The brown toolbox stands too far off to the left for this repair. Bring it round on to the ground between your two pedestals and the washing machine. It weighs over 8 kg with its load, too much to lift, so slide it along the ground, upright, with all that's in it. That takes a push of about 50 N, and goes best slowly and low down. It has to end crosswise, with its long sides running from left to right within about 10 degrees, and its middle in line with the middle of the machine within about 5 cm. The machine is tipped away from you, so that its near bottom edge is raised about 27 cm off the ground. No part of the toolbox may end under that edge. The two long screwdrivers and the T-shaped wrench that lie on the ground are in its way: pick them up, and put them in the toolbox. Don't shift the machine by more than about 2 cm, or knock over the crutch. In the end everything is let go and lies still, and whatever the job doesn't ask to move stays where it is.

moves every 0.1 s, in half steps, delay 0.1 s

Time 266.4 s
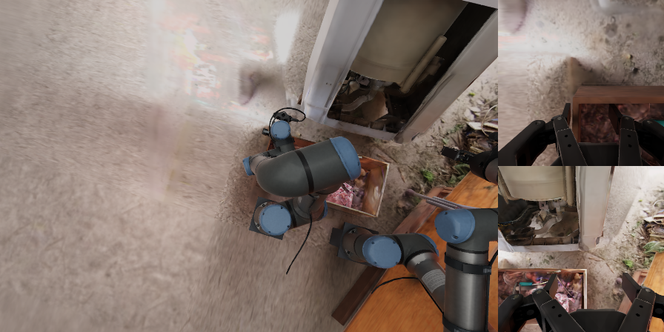C580 R669701296515588546596498472087 L536816343505598520596501471054

L495502503
L510500494
L518500486
L526496482
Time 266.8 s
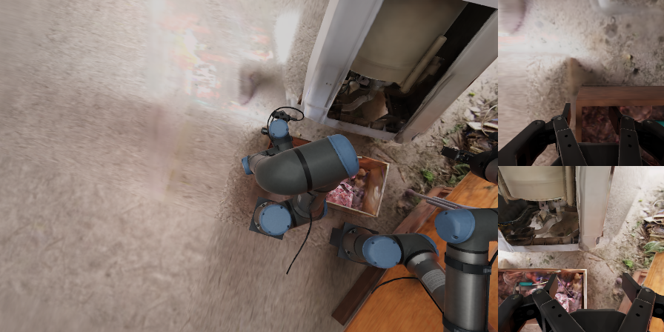C580 R669701296515588546596498472087 L536817344506598520596500471054

L524492482
L526490480
L500500500
L500500500500500500500
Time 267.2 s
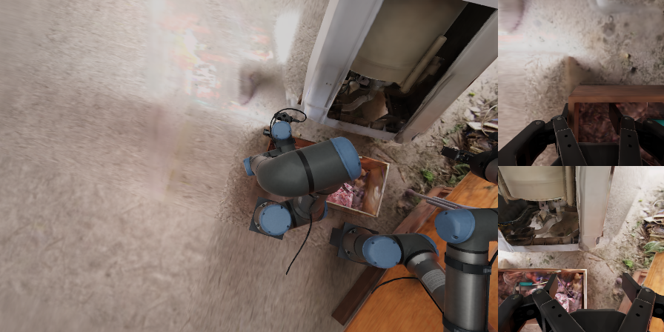C580 R669701296515588546596498472087 L538816342505598520596501471055

L482510514
L487508511
L495502503
hold
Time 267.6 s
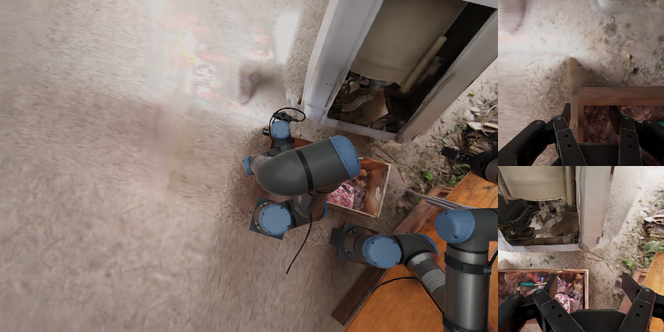C580 R669701296515588546596498472087 L536816343505598520596501471055

L512502493
L522502489499502498500
L527498485
L526494482
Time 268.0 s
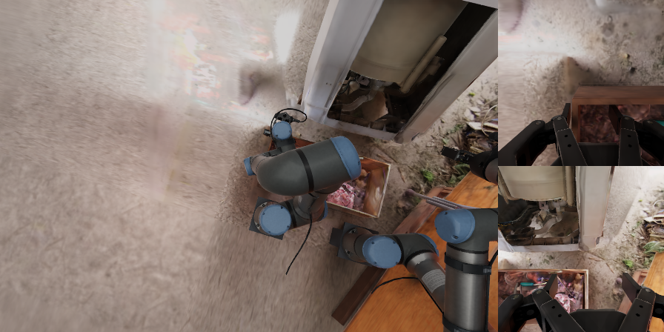C580 R669701296515588546596498472087 L539817342506598520596500471055

L524492480
L500500500
L500500500
L487508509
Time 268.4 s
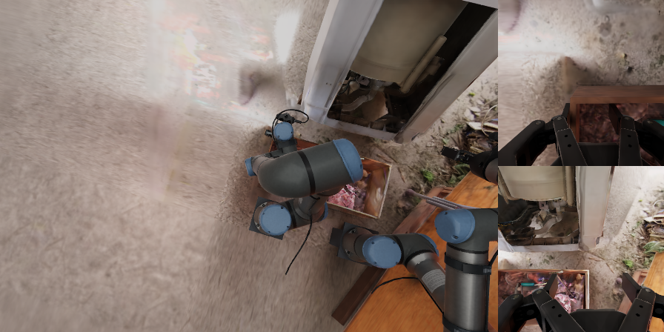C580 R669701296515588546596498472087 L539816342505598520596501471054

L492508508
L495502503
L510498494
L518494488
